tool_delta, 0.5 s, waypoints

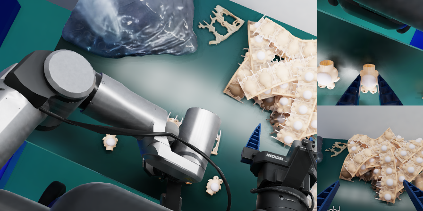R 253 885 80, 22 56 80, 96 1 -27, 101. L 12 1042 18, -17 97 -16, -99 -16 5, 24. Camera 1073, 0 99 16, 100 0 0

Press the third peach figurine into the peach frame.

L433483429539512542476
